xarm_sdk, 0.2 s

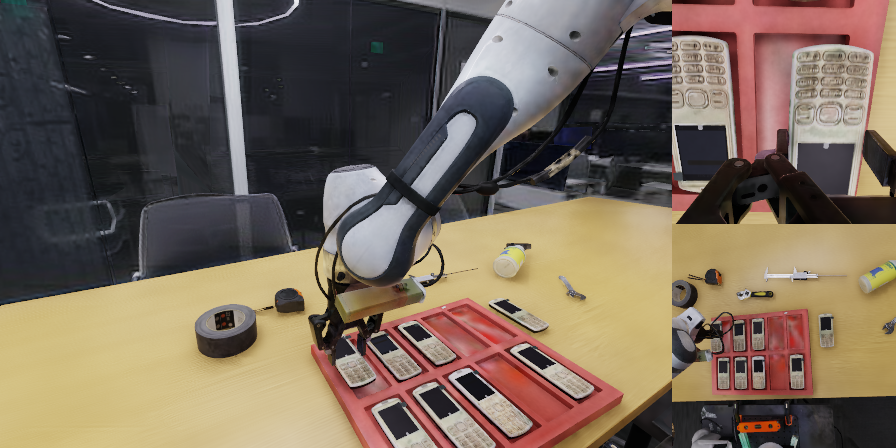R 510 228 53, 0 1 -100, -1 100 1, 55. Camera 67 458 473, 86 -40 -31, -42 -91 0
arm.set_servo_cartesian([510.4, 227.7, 53.4, 179.7, -0.1, -179.4])
arm.set_gripper_position(555)

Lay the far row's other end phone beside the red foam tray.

arm.set_servo_cartesian([506.3, 298.2, 69.2, 179.8, -0.2, -179.7])
arm.set_gripper_position(424)
